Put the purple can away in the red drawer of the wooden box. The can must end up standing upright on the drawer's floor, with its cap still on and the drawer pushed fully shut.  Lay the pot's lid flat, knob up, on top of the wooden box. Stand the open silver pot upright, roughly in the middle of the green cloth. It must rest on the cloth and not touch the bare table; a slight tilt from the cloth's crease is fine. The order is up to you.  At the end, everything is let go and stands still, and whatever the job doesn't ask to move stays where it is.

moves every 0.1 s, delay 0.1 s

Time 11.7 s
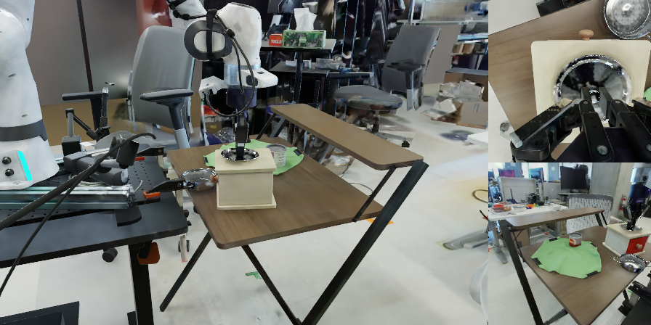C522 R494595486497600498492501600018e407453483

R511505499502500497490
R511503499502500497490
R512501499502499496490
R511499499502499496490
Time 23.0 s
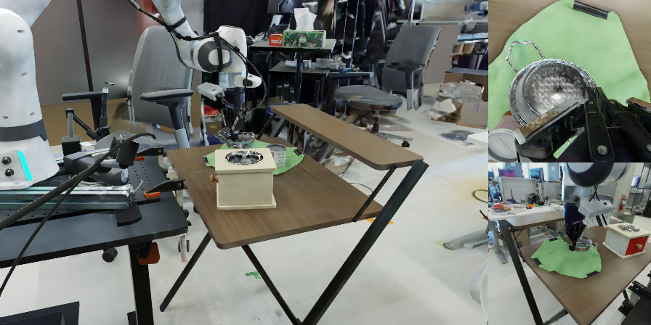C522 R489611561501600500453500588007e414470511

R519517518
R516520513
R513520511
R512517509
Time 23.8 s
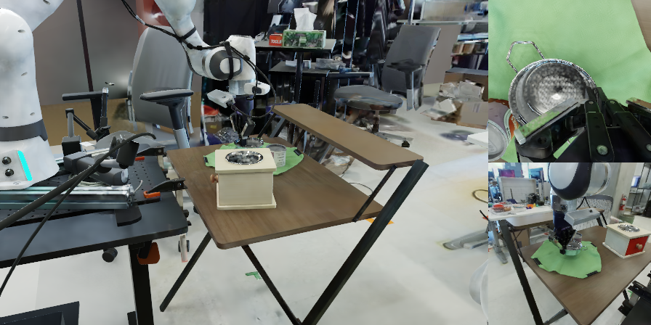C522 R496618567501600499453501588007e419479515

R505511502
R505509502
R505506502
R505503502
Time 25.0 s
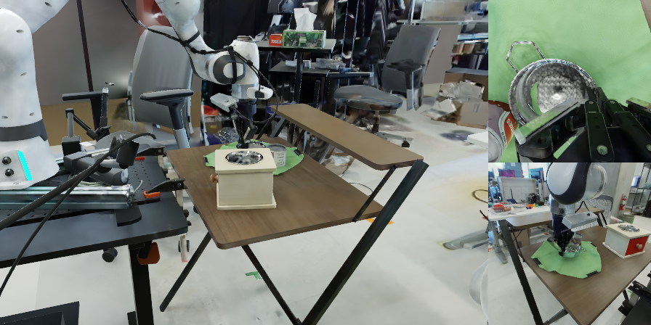C522 R497621567500600500455500589007e421483516

hold
hold
hold
hold
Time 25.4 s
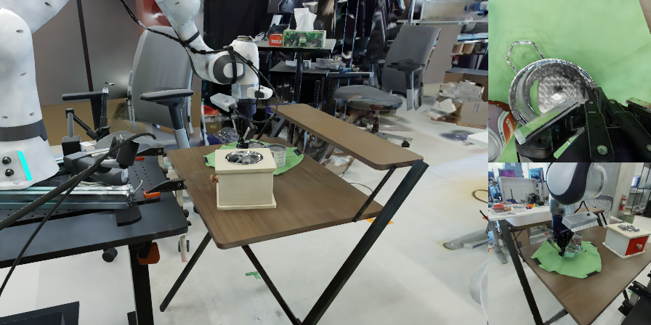C522 R497621567500600500454500589007e421483516

R500499499500500500527
R500499499500500500527
R500499499500500500526
R500499499500500500517
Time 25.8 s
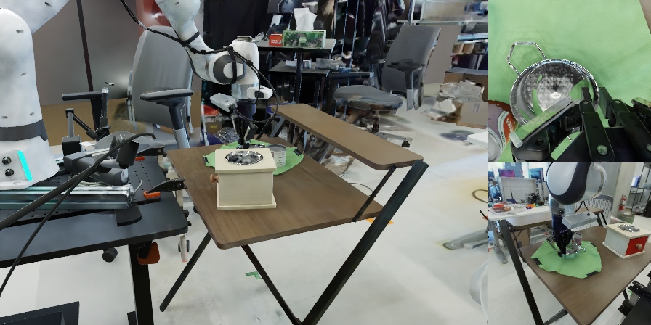C522 R497621567500600499454500589022e421483516

R500499499500500500508
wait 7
R499490500
R499480500
R496464492501501499500
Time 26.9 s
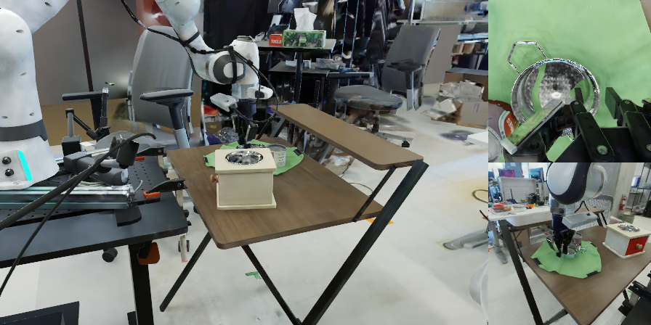C522 R498620567500600500454500589034e420481515

R493451485501503498500
R487455470501504497518
R480463458501505496518
R476473450501506496516
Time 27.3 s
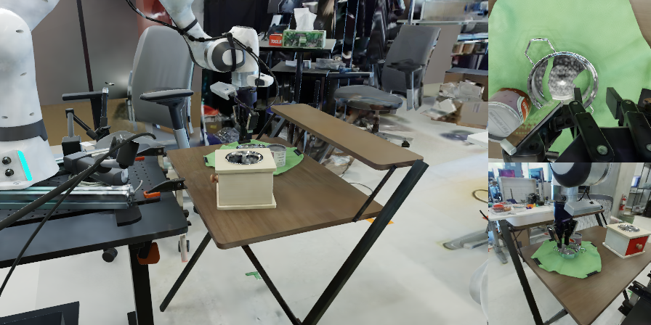C522 R498608563502600500457500590046e417473511

R479483459501505496506
R479486459501505495500
R479487459502505494500
R479486455502505494500
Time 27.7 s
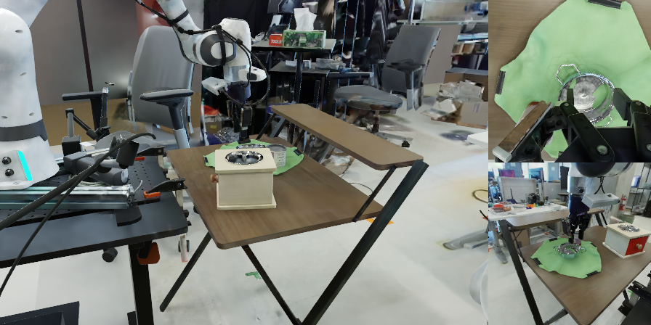C522 R493605553504600500461501592053e412465507

R481488463502504495500
R481486461502504495500
R482485460503505494500
R481484455503505493500
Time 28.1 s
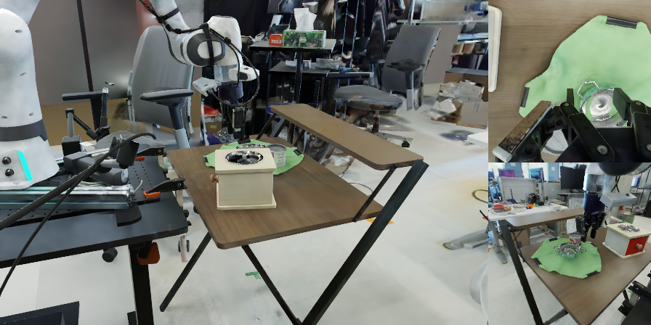C522 R488602540508600501465502594053e407458501

R483486463502504494500
R482485462502504494500
R482484461503505494500
R481484457503506494500
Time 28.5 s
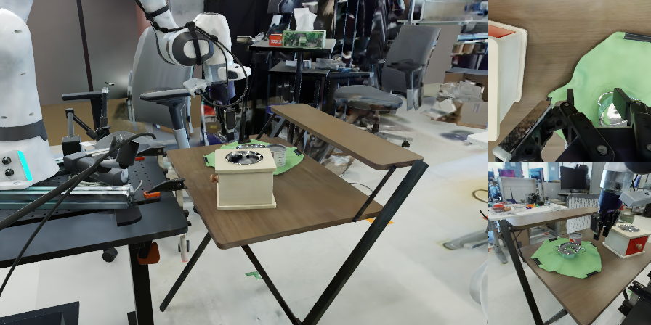C522 R485600530512599501469503595053e403454497

R484486464503505494500
R483485462503504494500
R483484461503505494500
R482483457503505494500
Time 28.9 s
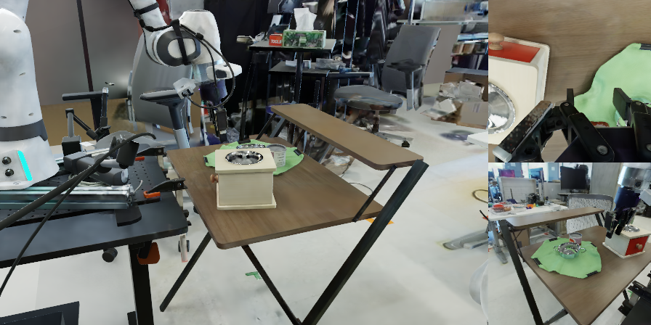C522 R481597519516599502473503596053e398449491

R485485465503504494500
R484484464503504494500
R483484463503505494500
R482484458503506493500
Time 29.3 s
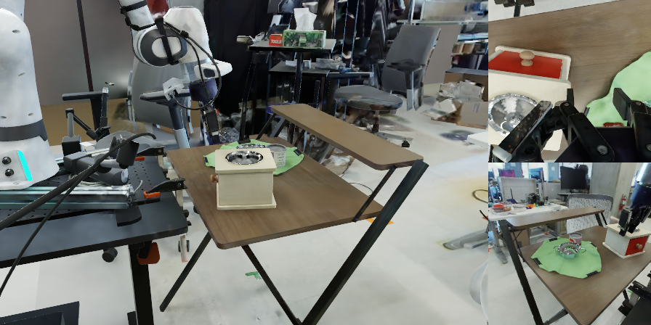C522 R477594508520598502477503597053e393446485

R485485466503505494500
R485490466504505494500
R486494465504505494500
R488498463504505493500
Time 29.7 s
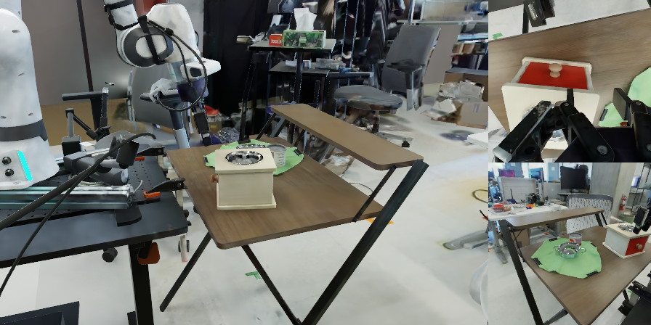C522 R472592496524597501482503598053e389443479

R494510464503505493500
R500522469503505493500
R502520481503504495500
R508531490502504495500
